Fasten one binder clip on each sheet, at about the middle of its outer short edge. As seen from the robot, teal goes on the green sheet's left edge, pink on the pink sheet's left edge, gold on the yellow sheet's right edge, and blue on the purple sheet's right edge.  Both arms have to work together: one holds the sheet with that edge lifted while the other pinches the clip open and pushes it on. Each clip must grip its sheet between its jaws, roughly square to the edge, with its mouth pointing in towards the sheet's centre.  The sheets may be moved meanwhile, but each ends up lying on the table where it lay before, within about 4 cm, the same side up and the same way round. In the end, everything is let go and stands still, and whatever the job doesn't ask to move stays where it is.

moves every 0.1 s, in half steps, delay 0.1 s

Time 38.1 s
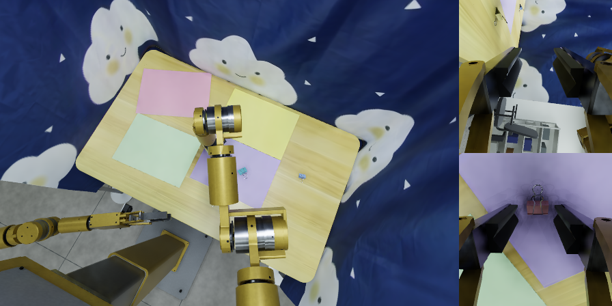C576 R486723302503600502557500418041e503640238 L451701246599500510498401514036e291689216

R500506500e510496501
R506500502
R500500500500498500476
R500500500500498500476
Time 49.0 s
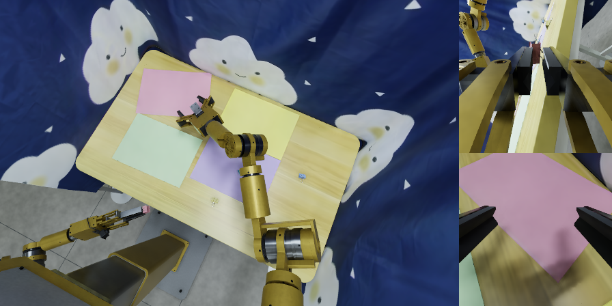C576 R459711354455563564579495561083e524655230 L422718250594500533511594468011e285673196

R487518544505514515500 L509500503
R491508520502506507500 L506500502e494508511
R492502504 Le490506509
hold
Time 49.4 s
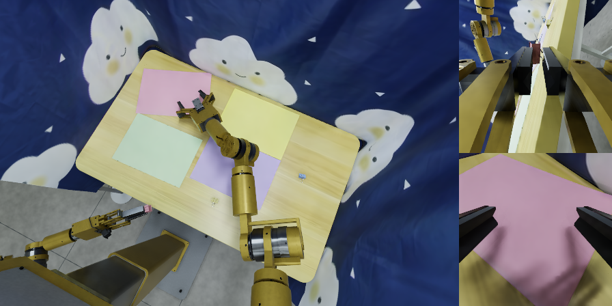C576 R457715363456557570585500553083e516656230 L424718250594500534512594468011e286674197

hold
hold
hold
hold
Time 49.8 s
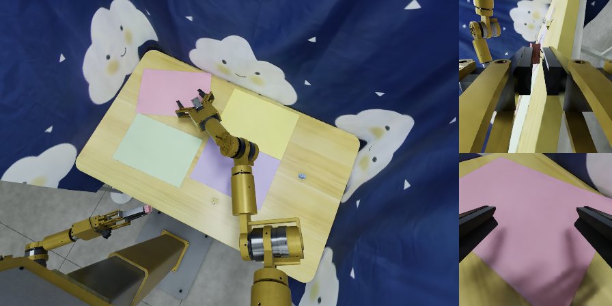C576 R457714363456557570585500553083e516656231 L424718250594500534512594468011e285674198

R500512500
R498522499
R496532499
R496536501499498502500
R494534498
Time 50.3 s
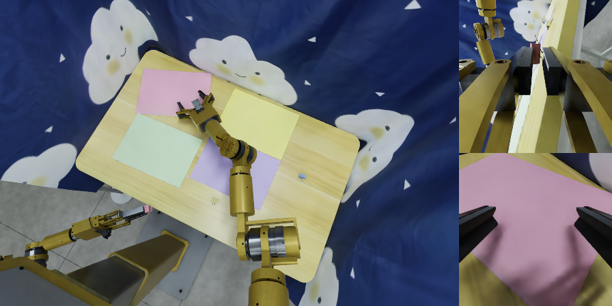C576 R457720363455556569584499555083e513655231 L424718250594500534512594468011e285674198

R494528498
R496518499
R498512499
R500508500
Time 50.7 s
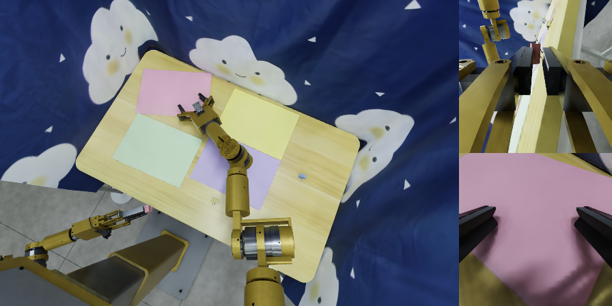C576 R456724363455556569584500555083e510654232 L424718250594500534512594468011e285674198

R500508500
R498506499
hold
hold
